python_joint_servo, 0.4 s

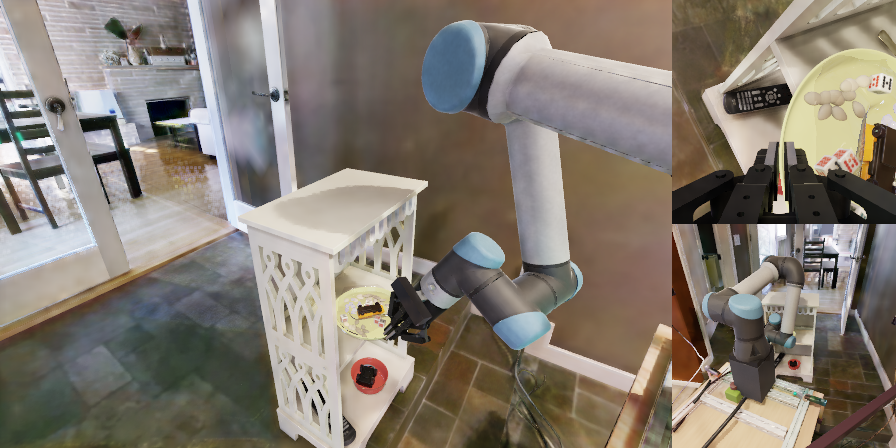R joints -188 -13 122 -227 -73 -84, 511 139 -257, 48 23 -84, 87 -21 44, 4. Camera 148 585 278, 70 -57 -42, -64 -76 -4
arm.servo_j([-3.276, -0.229, 2.125, -3.953, -1.271, -1.471])
arm.gripper.move(0.004)

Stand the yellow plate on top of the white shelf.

arm.servo_j([-3.164, -0.374, 2.332, -4.087, -1.487, -1.094])
arm.gripper.move(0.000)
